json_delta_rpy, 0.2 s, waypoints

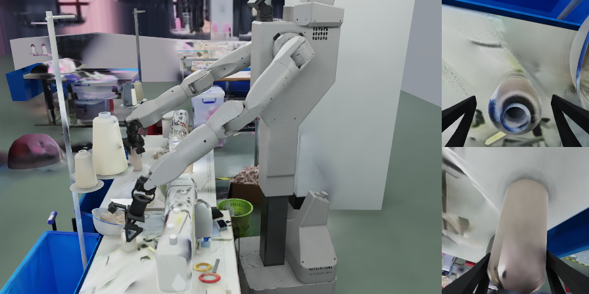R 761 -208 114, 2 -46 -89, 90 39 -18, 58. L 744 544 57, 38 3 -92, 6 -100 -1, 89. Base. Camera 587 1870 879, -14 -93 -34, -99 15 0

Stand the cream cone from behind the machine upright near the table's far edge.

{"right": {"position": {"x": 0.1, "y": 0.5, "z": 0.2}, "rotation": {"roll": 0.2, "pitch": 0.0, "yaw": -0.1}, "grip": 0.50}, "left": {"position": {"x": 0.6, "y": 0.8, "z": 0.8}, "rotation": {"roll": 0.0, "pitch": -0.1, "yaw": 0.1}}}
